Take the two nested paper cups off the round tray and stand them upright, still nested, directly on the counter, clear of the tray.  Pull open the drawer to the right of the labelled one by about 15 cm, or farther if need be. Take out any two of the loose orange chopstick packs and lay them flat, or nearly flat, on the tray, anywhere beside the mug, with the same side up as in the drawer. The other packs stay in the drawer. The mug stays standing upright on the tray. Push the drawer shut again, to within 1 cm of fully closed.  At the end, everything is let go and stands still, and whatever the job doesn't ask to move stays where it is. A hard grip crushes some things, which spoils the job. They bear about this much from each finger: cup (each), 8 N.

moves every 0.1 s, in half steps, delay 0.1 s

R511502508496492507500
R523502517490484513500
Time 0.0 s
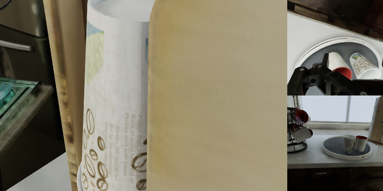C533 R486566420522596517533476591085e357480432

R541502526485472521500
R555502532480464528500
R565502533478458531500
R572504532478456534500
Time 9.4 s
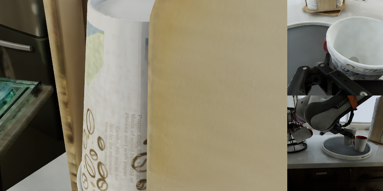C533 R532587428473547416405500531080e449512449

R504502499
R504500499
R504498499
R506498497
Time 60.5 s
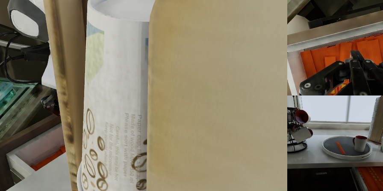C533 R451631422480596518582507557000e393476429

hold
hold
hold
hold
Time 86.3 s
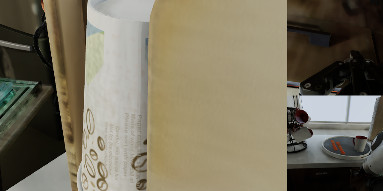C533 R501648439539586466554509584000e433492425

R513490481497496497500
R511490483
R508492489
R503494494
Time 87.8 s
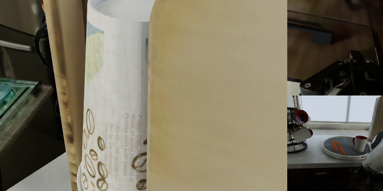C533 R503647436541585466552509585000e433492424

R494500500
R494500500
R494502500
R494502500
R475502517
R457502536
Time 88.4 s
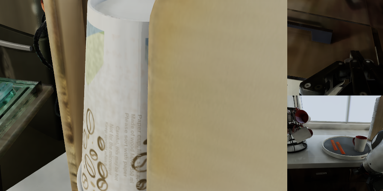C533 R503646436541584465552510585000e432491425

R437482553501500501540
R428462562501500501540
R440420550500502500540
R452386534499502499540
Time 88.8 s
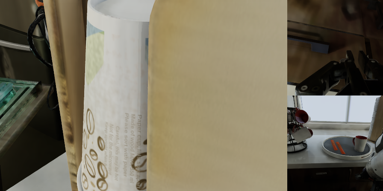C533 R495645444540585466552509585018e428489427

R462362522499500499540
R465350519500498500540
R473388513501496499540
R480428509501494499534
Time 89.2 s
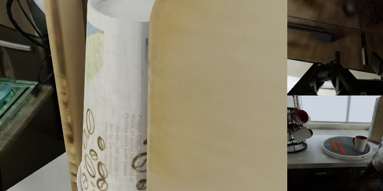C533 R491628448539585464554511583056e410480433

R486468506503494500525
R490494507506496503515
R496504513507496504506
R500506514507498504500
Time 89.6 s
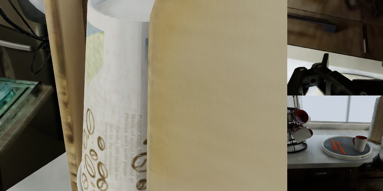C533 R488621447542583463553511584085e398477435

R503504511506498503500
R504502507
R506502503
R506502500
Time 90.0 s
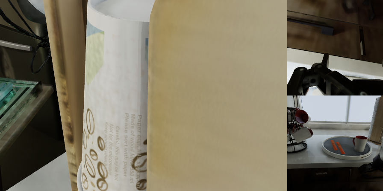C533 R488621449541584465552509585085e398477435

R504502499
R504502501
R504502501
R504502501
R504502501
R503502503
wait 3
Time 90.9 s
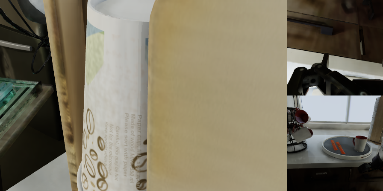C533 R488621448541585466552509585085e399477435

hold
hold
hold
hold
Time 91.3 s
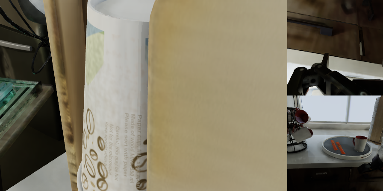C533 R488621449541585466552509585085e399477435

hold
hold
hold
hold
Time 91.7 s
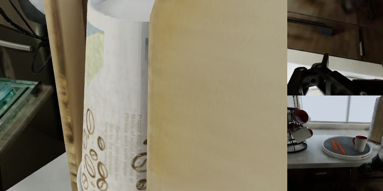C533 R488621449541585466552509585085e399477435

hold
hold
hold
hold
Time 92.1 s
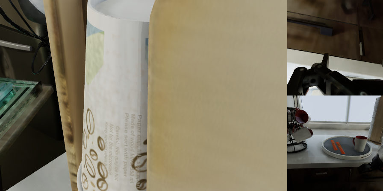C533 R488621449541585466552509585085e399477435

hold
hold
hold
hold
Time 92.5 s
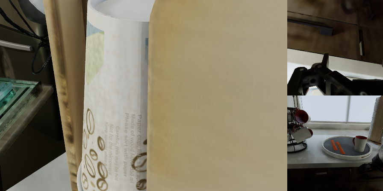C533 R488621449541585466552509585085e399477435

done
